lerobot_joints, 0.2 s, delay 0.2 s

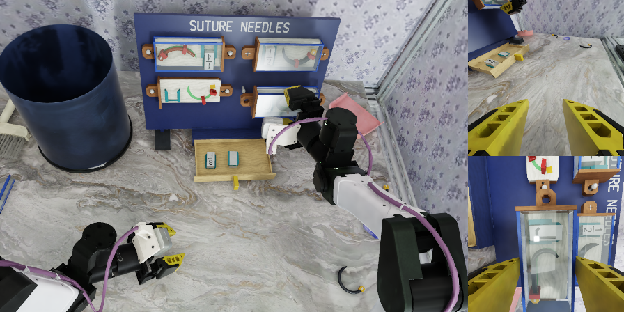R joints 5 104 60 29 -17 -90, 524 -210 187, 90 36 -24, 25 1 97, 70. L joints -36 98 17 58 31 13, 241 35 55, 35 -87 -35, -93 -38 0, 46. Camera -1 2 841, 51 -11 -85, -4 -99 11
{"right_j1.pos": 5.1, "right_j2.pos": 104.1, "right_j3.pos": 60.4, "right_j4.pos": 29.5, "right_j5.pos": -16.6, "right_j6.pos": -89.6, "right_grip.pos": 76, "left_j1.pos": -36.0, "left_j2.pos": 98.2, "left_j3.pos": 16.7, "left_j4.pos": 57.7, "left_j5.pos": 31.2, "left_j6.pos": 12.6, "left_grip.pos": 50}

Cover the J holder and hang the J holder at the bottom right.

{"right_j1.pos": 4.8, "right_j2.pos": 109.8, "right_j3.pos": 65.7, "right_j4.pos": 29.7, "right_j5.pos": -17.4, "right_j6.pos": -89.3, "right_grip.pos": 62, "left_j1.pos": -36.0, "left_j2.pos": 98.2, "left_j3.pos": 16.7, "left_j4.pos": 57.7, "left_j5.pos": 31.2, "left_j6.pos": 12.6, "left_grip.pos": 50}
